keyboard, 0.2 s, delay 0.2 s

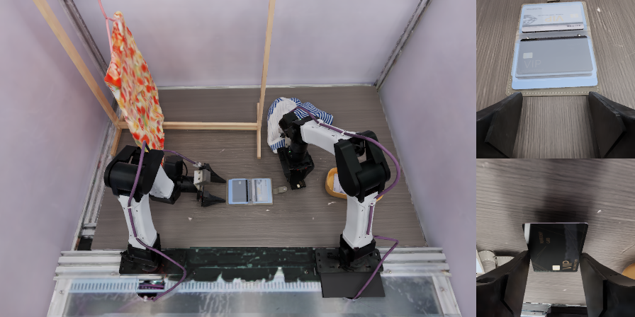R 189 941 464, 1 100 -1, 98 0 21, 53. L -73 950 414, 98 18 1, 1 2 -100, 71. Camera 968, -2 87 50, 100 2 0

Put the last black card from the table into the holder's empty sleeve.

R> a20 r1 s6 e1 x11 L> x1
